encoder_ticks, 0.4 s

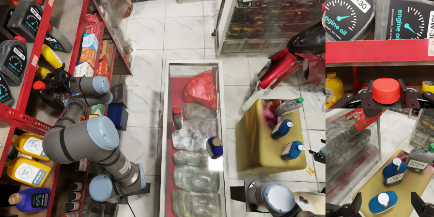R joints -144 -101 -137 -35 130 -94, 256 -672 54, 49 41 -77, 64 -77 -1, 88. L joints -70 -106 -117 41 160 -2, 429 675 417, -1 100 -1, 100 1 0, 47. Camera 20 2 1246, 34 11 -93, 5 -99 -10
412,900,493,1645,3525,974,88,1253,837,722,2517,3869,2025,47

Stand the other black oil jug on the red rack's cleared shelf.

412,900,493,1645,3525,974,87,1297,834,728,2519,3825,2029,7
